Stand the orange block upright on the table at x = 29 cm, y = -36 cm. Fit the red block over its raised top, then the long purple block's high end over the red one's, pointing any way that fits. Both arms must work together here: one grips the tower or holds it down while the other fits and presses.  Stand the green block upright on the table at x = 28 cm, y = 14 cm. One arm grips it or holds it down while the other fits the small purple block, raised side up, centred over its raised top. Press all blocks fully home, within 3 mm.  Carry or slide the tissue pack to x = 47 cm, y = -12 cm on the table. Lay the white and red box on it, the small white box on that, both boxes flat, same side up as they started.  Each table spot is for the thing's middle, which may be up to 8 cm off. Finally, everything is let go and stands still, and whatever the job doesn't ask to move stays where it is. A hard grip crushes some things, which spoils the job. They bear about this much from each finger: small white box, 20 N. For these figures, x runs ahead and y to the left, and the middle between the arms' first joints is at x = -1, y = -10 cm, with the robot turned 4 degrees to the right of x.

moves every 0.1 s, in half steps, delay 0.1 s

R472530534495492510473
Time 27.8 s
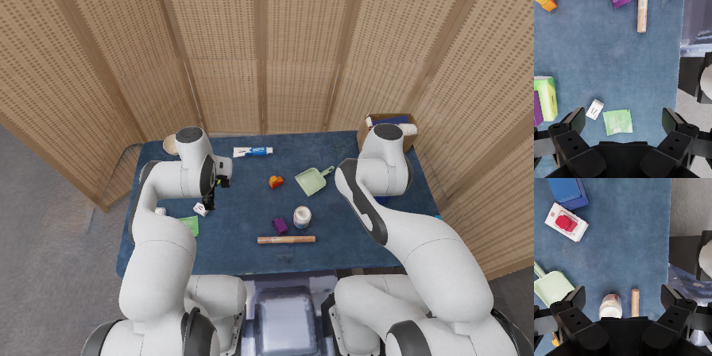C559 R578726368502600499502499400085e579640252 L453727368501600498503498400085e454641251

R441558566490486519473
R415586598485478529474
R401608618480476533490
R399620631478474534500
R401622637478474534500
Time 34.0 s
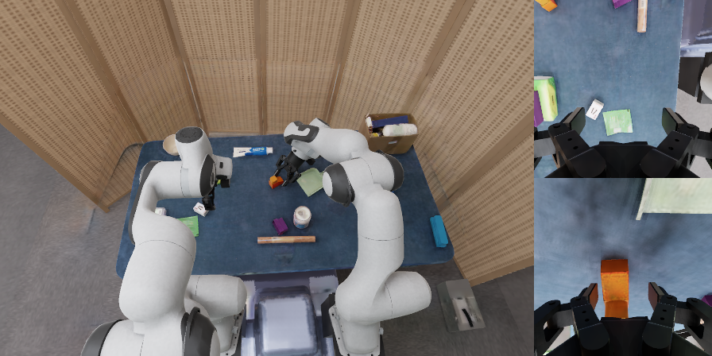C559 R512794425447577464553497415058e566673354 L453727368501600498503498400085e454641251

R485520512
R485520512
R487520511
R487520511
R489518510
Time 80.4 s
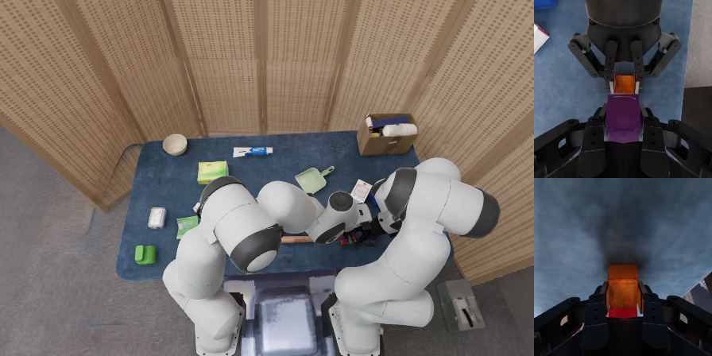C559 R585797355436576490516500401030e592642320 L578779354527596505515501401030e486644311

R503500497 L500550500
R503500497 L500550500
R503500497 L500550500
R503500497 L500550500
R503500497 L500550500
R503500497 L500550500
R503500497 L500526500
R503500497 L500500500
R503500497 L500498500497500503530
R503500497 L500496500497500503530
R503500497 L500496500496500501530
R503500497 L500494500496500501522
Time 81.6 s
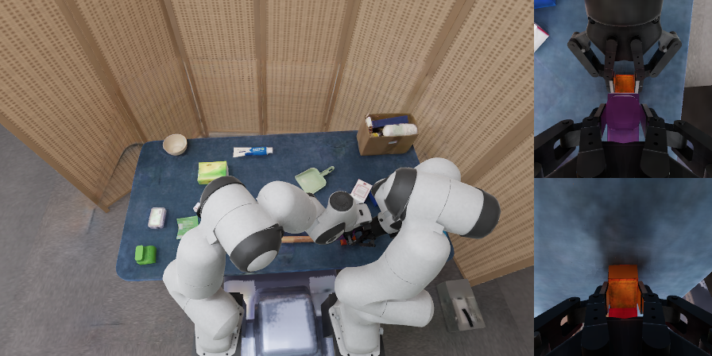C559 R585797355436576490516500401030e592642320 L578779353526596505515501401044e486644311

R503500497 L500478500496500501510
R503500497 L498464501
R501496497500500500526 L494446500
R501494497500500500526 L490430497
R501494497500500500526 L481404494
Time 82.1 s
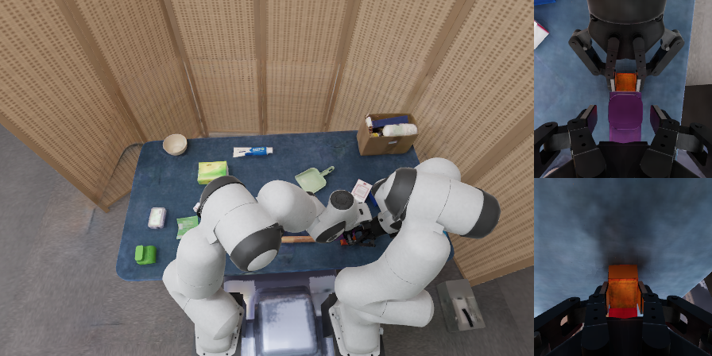C559 R585797355437577490515500401037e592642320 L577778354525597504516501401060e484643310

R499492498500500500519 L473384491
R503480497499500503506 L428392497500502494525
R510468498 L384406502500502489525
R519454499 L337432509502504489524
R525440504 L306448512504504488511
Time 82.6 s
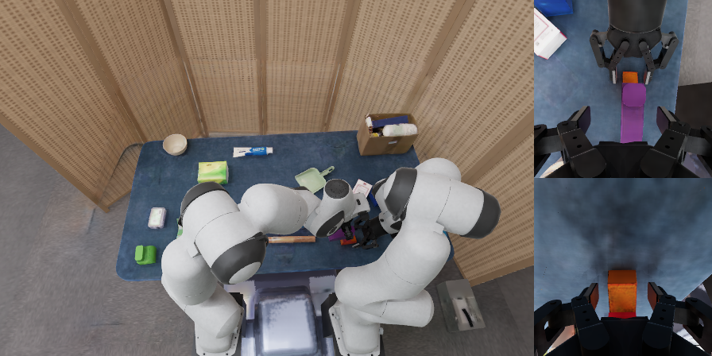C559 R587798355438578490516500401056e593642319 L568765357529596503516498401085e475638302

R531414510 L298454513504502488500
R535390515 L301452510505502485500
R506354511503500497526 L309452502505502483500
R474328505505496492526 L315454496504504482500
R442306498507494485524 L319458484503504480500
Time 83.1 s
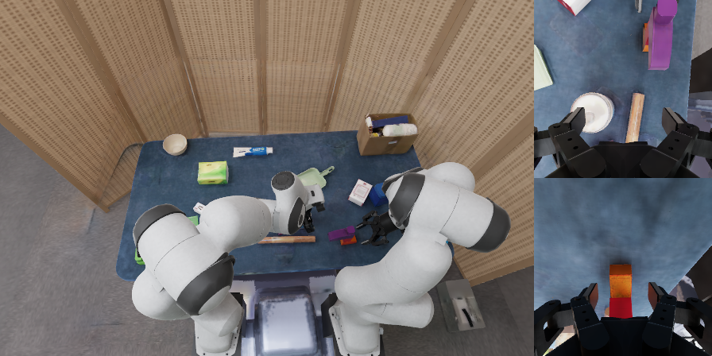C559 R594785357439579489517500402071e590638307 L533761364534594505517499401085e458634287

R420296487510492481512 L323462476505504479500
R408298476511490477500 L326466466504504477500
R405308469513490476500 L330470461504504477500
R400346466510490475500 L331472458506504475500
R395382464509490473500 L332474460508506476500
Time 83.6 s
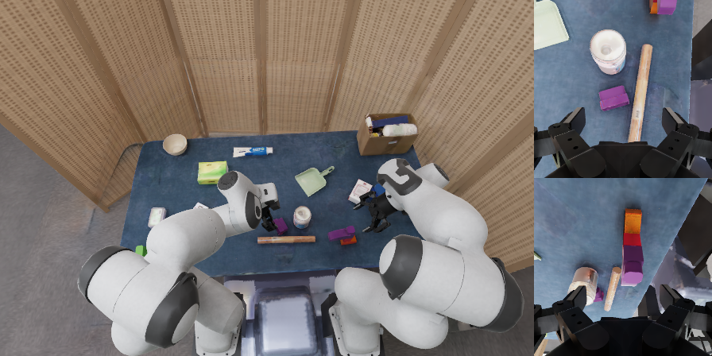C559 R581752359449585491524504403082e577635273 L499760363542591505517497402085e445635271

R382448465507490474500 L332474462509506478500
R370498467505488473500 L334476465509506479500
R357544470504490475500 L335476469510504481500
R349572477504490477500 L338478472512504481500
R347586480504492477500 L344480477511506479500
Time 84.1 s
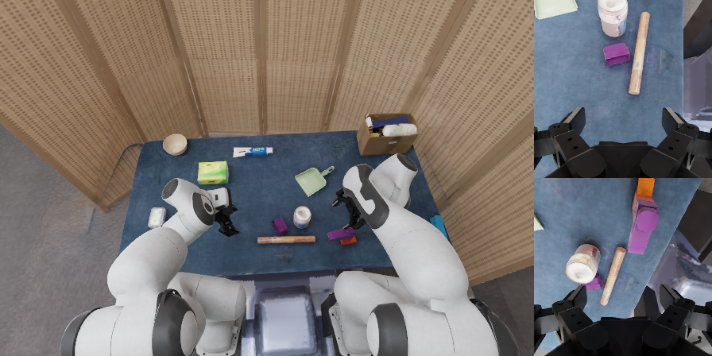C559 R561748358462592492532505405082e571639256 L468759359550586506517496402085e444639257

R349590483504492477500 L346478480509506479500e513490525
R353590499502492478500 L341480486508506482500e503480559
R356590513499492479500 L334488489505508483500
R365588537498492482500 L328496491503510484500
R366586558494492485500 L326500492500510483500
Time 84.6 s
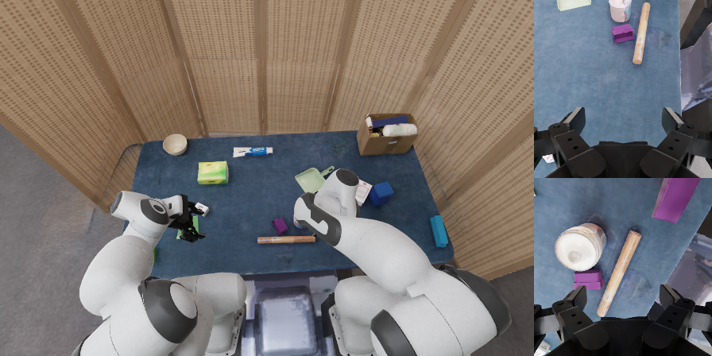C559 R536764357479598497540506408082e571637265 L438756355559580512519501402085e445638259

R383576571493494488500 L328508489501510485500
R401568573492496490500 L331516488501512485500
R428552565493498492500 L345528485503512484500
R447538554493500494500 L357538487504510482500
R464522537496502495500 L368556489506508481500
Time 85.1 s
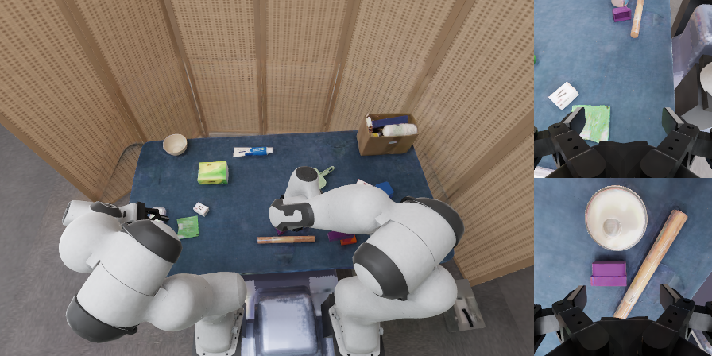C559 R518776368487599496546502411082e567635295 L406758349565575510517499402085e438635285

R475510524 L374570489506508481500
R485502512 L377580486506508481500
R493496505 L377584484508506480500
R497496503 L378584487511504479500
R499496503 L378582492514504480500
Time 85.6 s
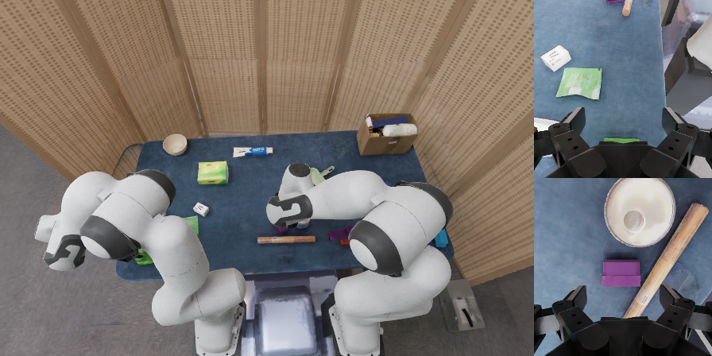C559 R515779371487599494546501411082e567636304 L382770340570571507515494401085e426646319

R499496503 L391570500516502481500
R499496503 L405560507519502482500
R498496501 L428542518520502484500
L444526527521500488500
L464512535520500491500
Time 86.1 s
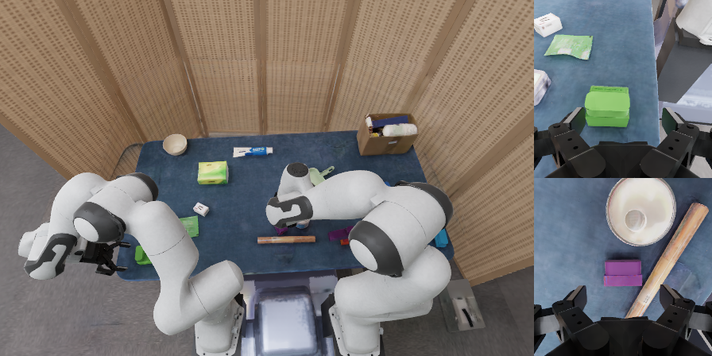C559 R514778372489599495545501410082e567636304 L363785332576565505513491401085e407666332

L478500538521500492500
L489492540521498494500
L496490542521498494500
L498488541521498494500
L500488540521498494500
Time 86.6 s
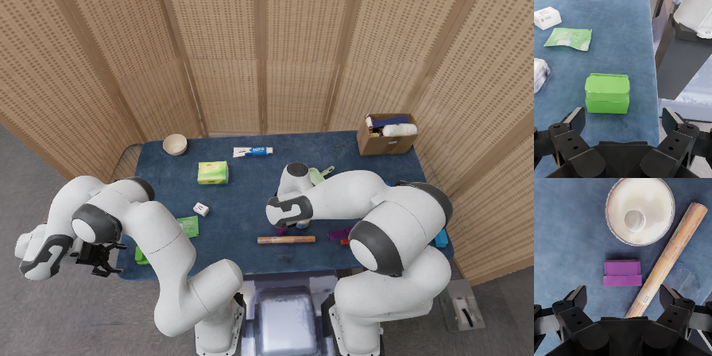C559 R514778371489599495545500410082e567636304 L360786332577564504512490401085e403671333

L499490539521498494500
L501490538521496494500
L498492530518496496500
L499496520512498498500
L499498509508500499500
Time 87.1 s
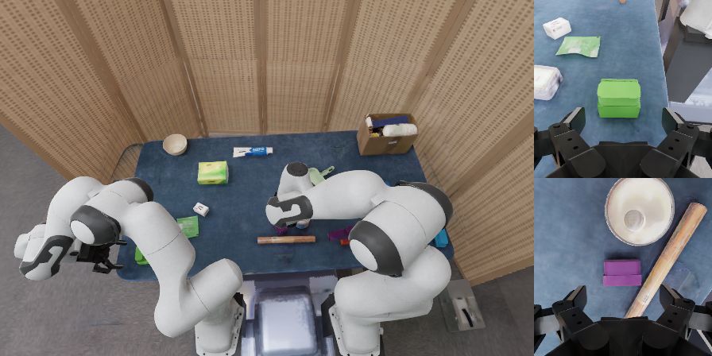C559 R514778371489599494545500410082e567636304 L360785336578562509514497401085e402671332

L500500504
hold
hold
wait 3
R500522500 L509520501
R499544498501498497500 L518540504
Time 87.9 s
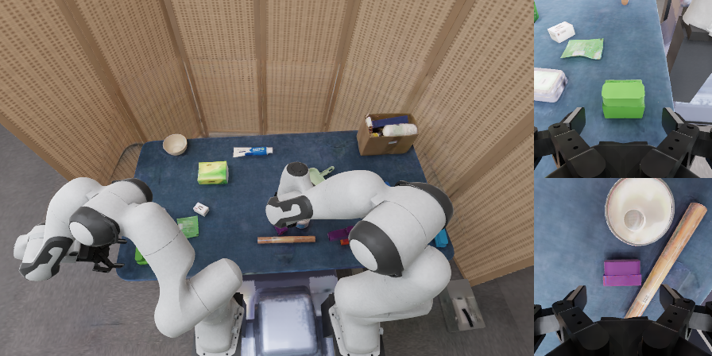C559 R514778371489599495545500411082e567637306 L360785337578561511513500401085e401672332

R497562497 L527554505
R492576496 L532564505499498503500
R492578496 L537562501
R492572496 L536552499
R490554497 L529534498
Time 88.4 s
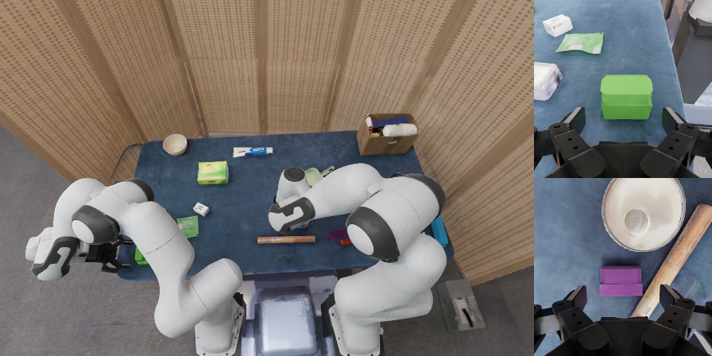C559 R515786371492600495546499411082e567639312 L364793339579560511514500401085e401675334

R489540498 L527526498
R487530500 L523520500
R486524503 L524520502
R487524505 L524520502
R489520504 L520516501
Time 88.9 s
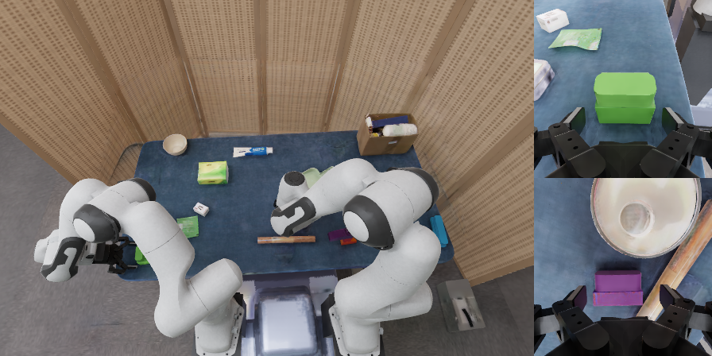C559 R515792370491599494546499411082e567641319 L367797339580559512514500401085e401676335

R489524504 L515512499
R489528504 L510508498
R489530504 L508506497
R488530502 L508504499
R488524502 L506498500
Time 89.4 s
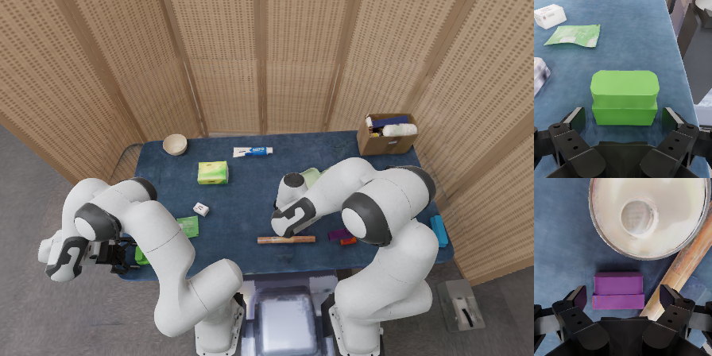C559 R514794370492599494546499411082e566642321 L369800339579561511514500401085e402676336

R489520504 L504494500
R489514504 L502490499
R489512506 L500488500
R491512505 L498490501
R491512503 L499492503
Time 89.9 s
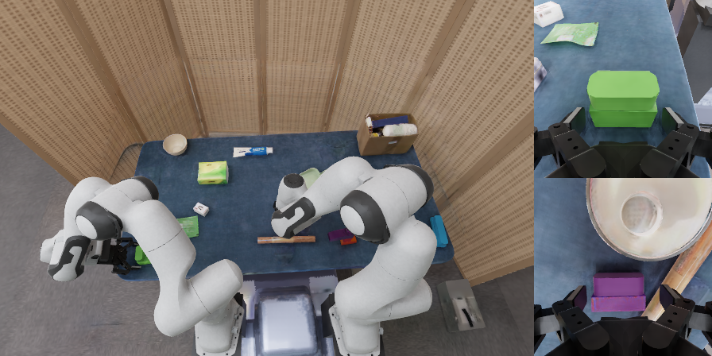C559 R514795370491599494546499411082e566643323 L370800339578562511514500401085e403675336

R492512503
R494510500
R496506501
L502504499
L500504500
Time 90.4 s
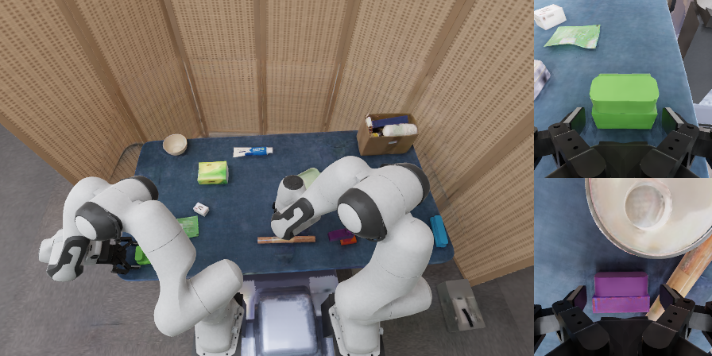C559 R513797370490599495545500411082e565644324 L370799339578562512515500401085e403674335

R501496502
R502496499
hold
hold
hold
hold
hold
L499502496
L499502496
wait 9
R502496499501500497460 L500502500499502498460
R502496499501500497460 L498500501499502498460
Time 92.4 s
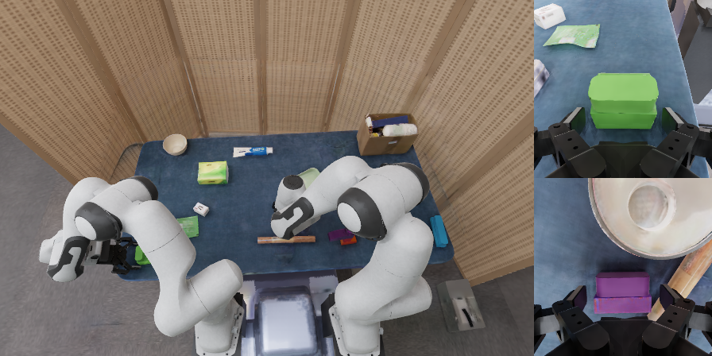C559 R513797371490599495545500411082e565644324 L370799339578562512515500401084e403674335

R502498499501500497460 L498500501499502498460
R502498499499500498460 L498498501500500500460
R501502497499500498460 L497498499500500500460
R499502498500500500460 L497498499500500500460
R500502500500502500460 L497498499500500500460
